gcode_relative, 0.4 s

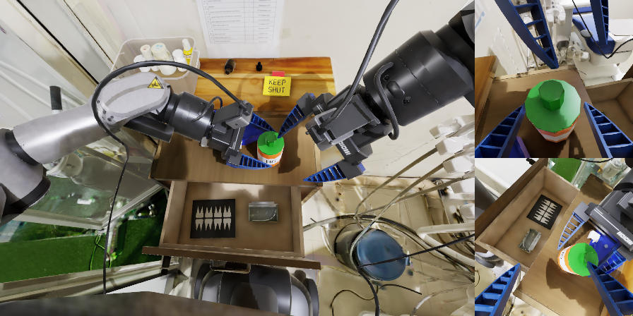R 308 -76 77, -18 58 -80, 81 55 21, 94. L 349 -21 13, -13 -88 -46, -99 14 0, 81. Camera 135 -10 444, 39 13 -91, 10 -99 -9

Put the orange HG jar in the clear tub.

T1 G91 G1 X31.3 Y10.2 Z11.1 A3.3 B9.8 C-11.7 S93.6
T2 G91 G1 X0.0 Y0.0 Z0.0 A0.0 B0.0 C0.0 S82.2
